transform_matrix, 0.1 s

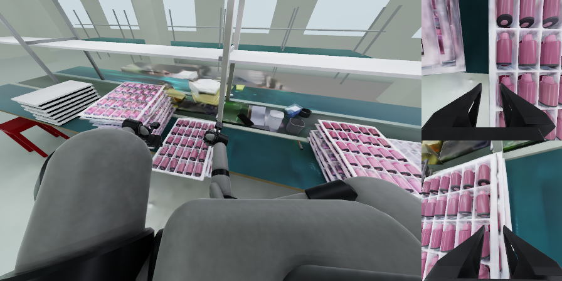R 586 51 133, 67 8 -73, -19 -94 -28, 35. L 556 384 125, 40 -13 -91, -20 -98 5, 36. Base. Camera 64 59 672, 70 0 -72, 1 -100 0
right matrix: 0.713 -0.195 0.674 0.586 -0.330 -0.941 0.078 0.051 0.619 -0.278 -0.735 0.133; gripper: 0.035
left matrix: 0.894 -0.200 0.400 0.556 -0.161 -0.979 -0.128 0.384 0.417 0.050 -0.907 0.125; gripper: 0.036
base: 0.000 0.000 0.000

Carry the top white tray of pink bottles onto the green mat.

right matrix: 0.714 -0.198 0.672 0.586 -0.332 -0.940 0.075 0.052 0.617 -0.276 -0.737 0.125
left matrix: 0.895 -0.201 0.399 0.559 -0.161 -0.978 -0.131 0.382 0.416 0.053 -0.908 0.116
base: 0.000 0.000 -0.001
